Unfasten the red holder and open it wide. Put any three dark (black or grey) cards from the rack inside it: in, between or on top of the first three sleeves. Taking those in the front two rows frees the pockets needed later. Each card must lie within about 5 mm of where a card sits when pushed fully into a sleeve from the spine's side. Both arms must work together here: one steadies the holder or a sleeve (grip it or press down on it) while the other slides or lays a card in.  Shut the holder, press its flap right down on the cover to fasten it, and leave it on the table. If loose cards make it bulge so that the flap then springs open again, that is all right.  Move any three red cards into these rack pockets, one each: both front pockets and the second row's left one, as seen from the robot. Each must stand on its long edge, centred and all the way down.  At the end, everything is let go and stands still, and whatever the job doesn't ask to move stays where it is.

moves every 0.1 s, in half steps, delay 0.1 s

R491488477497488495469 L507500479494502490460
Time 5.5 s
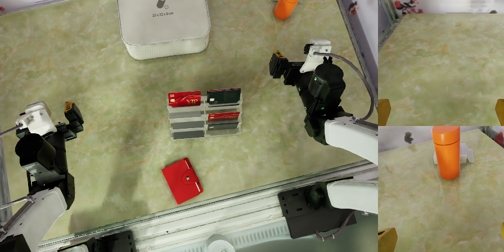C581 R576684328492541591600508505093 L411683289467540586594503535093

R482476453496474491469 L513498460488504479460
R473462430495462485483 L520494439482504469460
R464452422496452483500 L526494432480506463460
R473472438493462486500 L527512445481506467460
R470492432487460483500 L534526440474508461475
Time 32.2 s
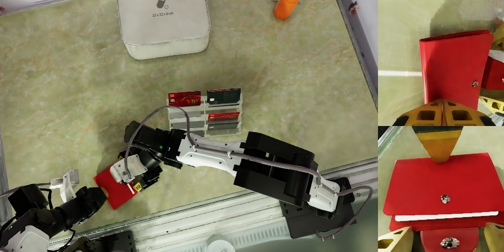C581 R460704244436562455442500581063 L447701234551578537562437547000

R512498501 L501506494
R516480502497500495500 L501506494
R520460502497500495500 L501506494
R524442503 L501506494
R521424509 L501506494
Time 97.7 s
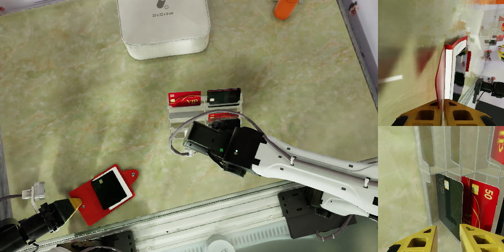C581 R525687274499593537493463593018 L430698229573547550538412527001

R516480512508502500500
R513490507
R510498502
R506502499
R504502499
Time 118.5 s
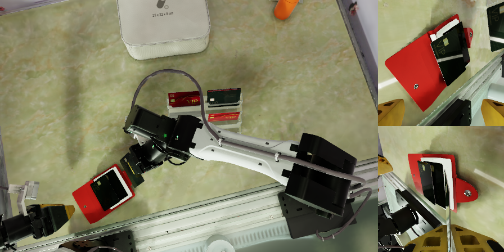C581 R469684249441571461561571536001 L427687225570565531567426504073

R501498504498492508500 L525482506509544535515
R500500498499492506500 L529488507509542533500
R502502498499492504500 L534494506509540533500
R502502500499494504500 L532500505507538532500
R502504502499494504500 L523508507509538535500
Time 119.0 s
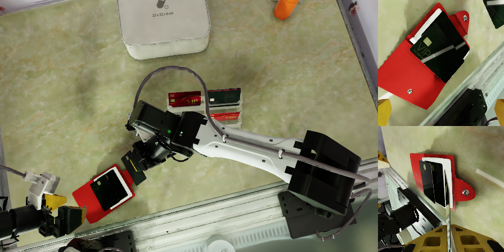C581 R470683250439569460558573536001 L434684226561578516579443477092

R502504502 L514514511510536537500
R502506502 L503522513512534540500
R502508500 L496528516513534542500
R502508498 L488524518511520533500
R502508500 L481518520511508523500
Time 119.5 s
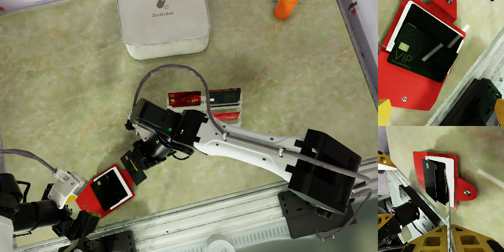C581 R470683250439567458556574538001 L441685225549587504578458453092

R500506500 L477514521509500516500
R500506500 L479512522509498514500
R500506500 L481510520509498512500
R500506500 L483510521510498510500
R500506500 L486506517508498510500
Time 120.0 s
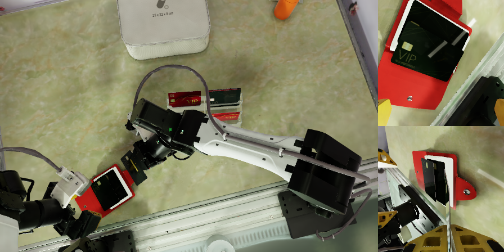C581 R470683250439567458556574538001 L440686226545589504579462451092

R500504500 L489504514506500508500
R500504500 L492502508505500505500
R500506500 L495502505
R500504500
R500504500
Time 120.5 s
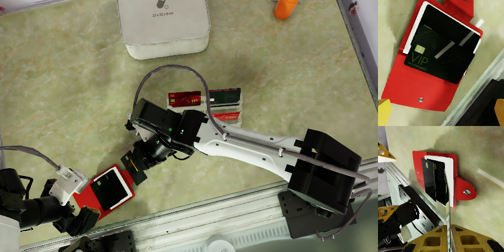C581 R470683250439567458556574538001 L438687228541591507580467450092

R500504500
R500504500
R500504500
R500504500
R500504500
R500504500
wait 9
L505512505500502500500
L508524510500506502500
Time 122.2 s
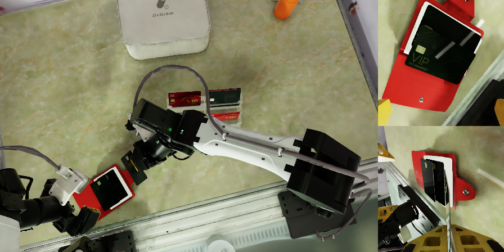C581 R470684250439567458556574537001 L438687228541591507580468450092

L508530512504516511500
L505530515508526520500
L499526514510532527500
L495520515513536532500
L493518515515536534500
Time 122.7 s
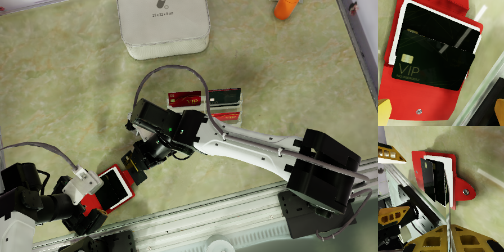C581 R470684250439567458556574537001 L442692227536593501573473437092

L493518515515538534500
L493518513515536534500
L493518515517536535500
L490518516514528528500
L487518520512518521500
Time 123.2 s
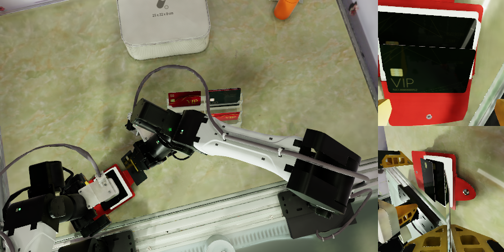C581 R470684250439567458556574537001 L444696226518598501557490419092

L485512521511510515500
L487514520510506510500
L490514518508504508500
L494512519507504506500
L493506521507504506500
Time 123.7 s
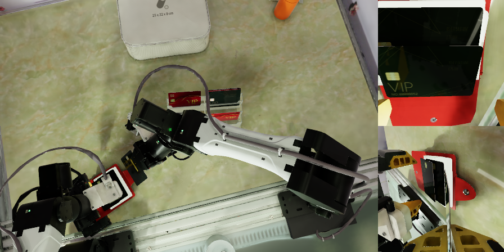C581 R470684250439567458556574537001 L443699226513599502554494416092

L494504519507504504500
L494504517505502503500
L495504515505502503500
L495502513505502503500
L495502511
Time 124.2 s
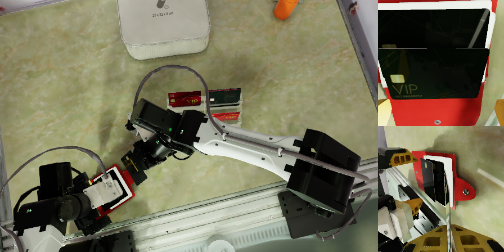C581 R470684250439567458556574537001 L442699227512599503554497416092

L498502508
L499502504
hold
hold
hold
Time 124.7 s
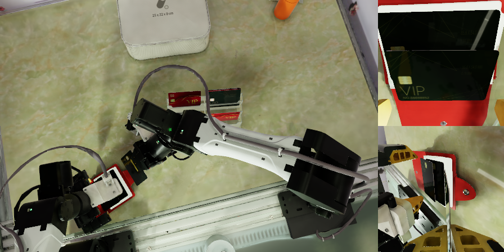C581 R470684250439567458556574537001 L442700229511599505553499415092

hold
L500504498
L500508500
L500512500500502502500
L500512502
L499512504
L499512504
L499508504
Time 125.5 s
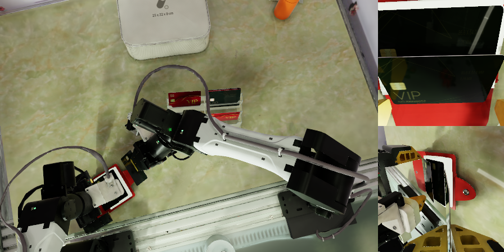C581 R470684250439567458556574537001 L442702228510599504552498415092

L499504504
L499500504
hold
L500500502500500500495
L500500502500500500495
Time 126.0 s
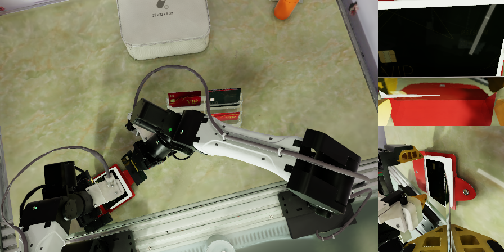C581 R470684250439567458556574537001 L442703228510599504552499414091

hold
hold
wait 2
L500498500500500500491
L500498500500500500491
L500498500498500500495
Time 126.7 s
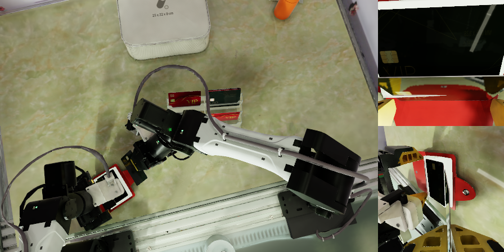C581 R470684250439567458556574537001 L442703229509599505552499414082

L500498500
hold
hold
hold
hold
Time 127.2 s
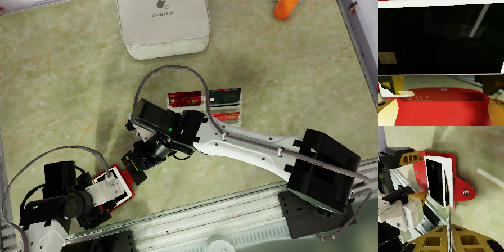C581 R470684250439567458556574537001 L442703229510599504552499415079

L500492500
L502486500
L502480500
L502476500500500498500
L508480502503498495500
L515484505507496489500
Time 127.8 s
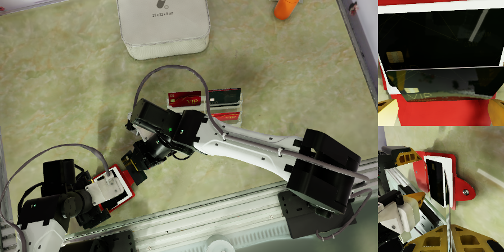C581 R470684250439567458556574537001 L442701229510599504551498414079

L521488509509496486500
L524490512510496484500
L524492512510494484500
L525492516510494482500
L527494518512494482500
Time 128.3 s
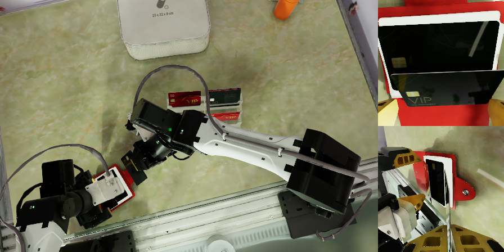C581 R470684250439567458556574537001 L443700230514599506551498414079

L524494520512492482500
L518496519511492486500
L514496518511494488500
L511496515510494490500
L511496515510494492500
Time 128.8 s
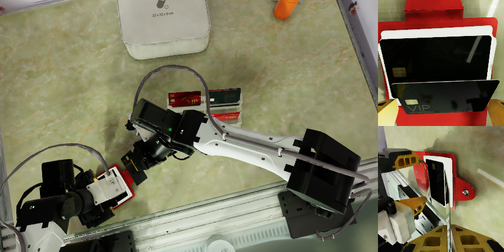C581 R470684250439567458556574537001 L446700231518598507552497415079

L509498514510496492500
L508498510508496494500
L505500505505496495500
hold
hold
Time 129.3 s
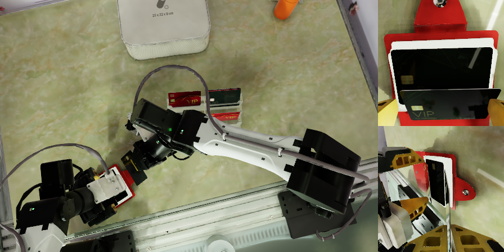C581 R470684250439567458556574537001 L447699232521597512553499415079

hold
hold
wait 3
L498498500
L500496498
L500494498498500502513
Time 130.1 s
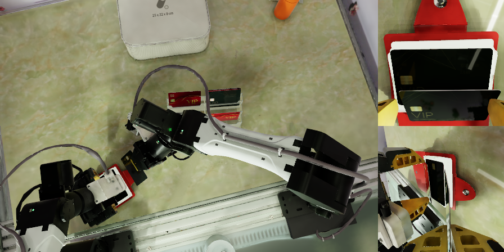C581 R470684250439567458556574537001 L447699232522597512554499416079

L500492498498500502513
L501492496491500512508
L503492495484502523500
L503492495477500536500
L497492493471496545500
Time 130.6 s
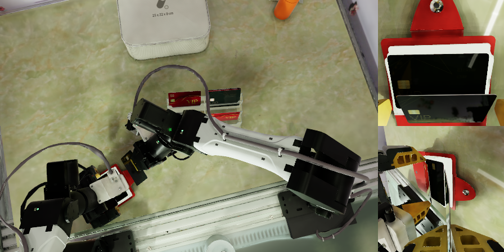C581 R470684250439567458556574537001 L449699232519598510553499415092

L488496491474492541500
L480498489479490536500
L476496490488490526500
L479494491491496521500
L483492494493498515500
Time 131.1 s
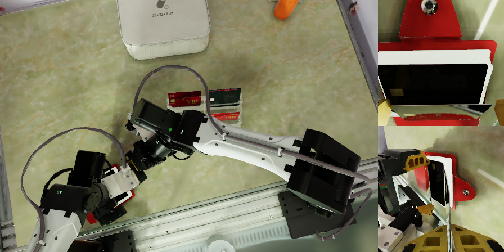C581 R470684250439567458556574537001 L450700232504600500555498416092

L487492495493502513500
L487492495493502513500
L491492496493502511500
L493496494496502507500
L495498495
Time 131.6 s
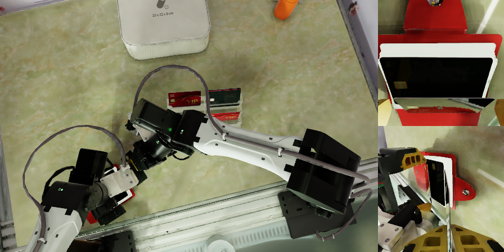C581 R470684250439567458556574537001 L449699232499600498555499417092

L497500495
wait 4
L502502502
L502504502
L503506503
L503508503
L503510503
L502512502
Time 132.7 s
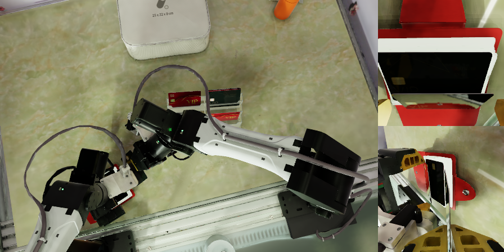C581 R470684250439567458556574537001 L448699231497600497555499416092

L501514504502500498500
L503516505
L501516504
L501514504
L501514504
L501512504
L501512504
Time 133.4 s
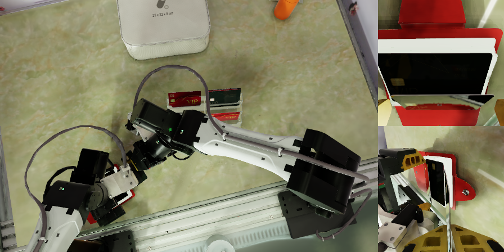C581 R470684250439567458556574537001 L448699231497600497555499416092

L501510504
L501506504
L502504502
hold
hold
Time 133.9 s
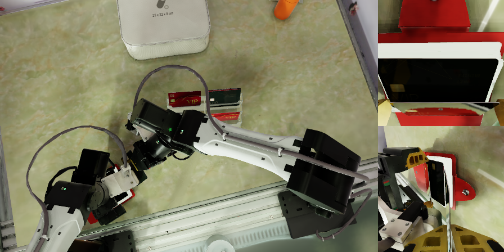C581 R470684250439567458556574537001 L448701232497600498555500416092

hold
hold
R514484509 L500500498498500498495
R528466521 L500500498498500498495
R546446531 L502500498498500498488
R559424538 L502500498498500498491
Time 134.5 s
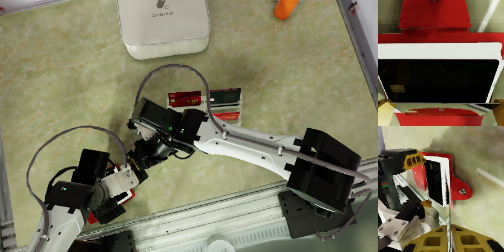C581 R472684252440569458558573536001 L448701232497600498555500416086

R561400537503496507500 L502500498500500498494
R561386528502494511500 L502500498498500498495
R542402512502492511500 L502500498498500498495
R542414505500490510500 L502494498498500500505
R541424501498490508500 L502490498
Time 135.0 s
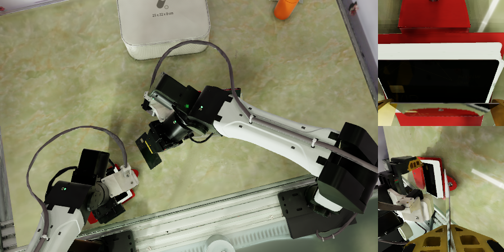C581 R481675261440570461561571535001 L448701232497600498555500416084

R535434500498490508500 L502488498
R525438498500492510500 L505484503494500507500
R514444491501492513500 L507480506489500514500
R509448488501492513500 L510478510485498521500
R509448490501494513500 L508480512484496527500
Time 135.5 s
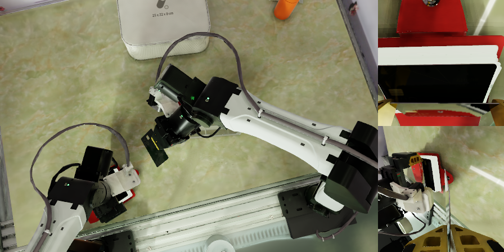C581 R484672262442571460561571535001 L450700232496600495553498415084

R507448489501494513500 L504484511486494527500
R506454493502496511500 L500486510488494528500
R503470497500496508500 L496486507493494521500
R500490500 L498486508496496520500
R500504500 L500486510496496520500
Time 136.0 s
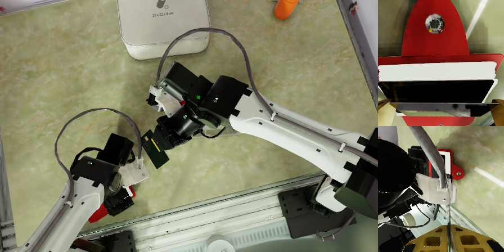C581 R485665261439567459556574537001 L453700235486598486554496416084

R500508500 L500488508496496520500
R500508502 L500488510494496519500
R500508502 L502488511496498520500
R500508502 L502488511496498520500
R500508502 L497488505498500516500
